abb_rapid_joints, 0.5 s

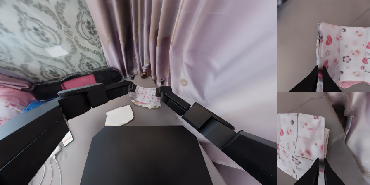R joints -24 17 48 -77 -36 -44 59, 573 -160 160, 36 -4 -93, -10 -100 1, 8. L joints 47 -18 -83 64 68 34 -41, 631 94 162, 39 -7 -92, -28 -96 -4, 8. Torso joints 328. Base. Camera 221 24 757, 53 1 -85, -1 -100 -1
T_ROB_R: MoveAbsJ [-24.1,17.3,47.6,-76.5,-35.8,-43.6,58.5], vmax, fine, tool0;
T_ROB_R: g_MoveTo 8.3;
T_ROB_L: MoveAbsJ [47.3,-17.5,-83.4,64.5,67.6,33.6,-40.7], vmax, fine, tool0;
T_ROB_L: g_MoveTo 8.4;
Set_torso [327.7];
Set_base [0.0,0.0,0.0];

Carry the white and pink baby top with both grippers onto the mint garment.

T_ROB_R: MoveAbsJ [-23.8,16.9,47.1,-75.0,-36.5,-42.2,56.9], vmax, fine, tool0;
T_ROB_R: g_MoveTo 0.0;
T_ROB_L: MoveAbsJ [46.8,-16.8,-83.8,62.6,67.4,32.6,-39.1], vmax, fine, tool0;
T_ROB_L: g_MoveTo 0.0;
Set_base [-0.9,-1.8,-0.5];
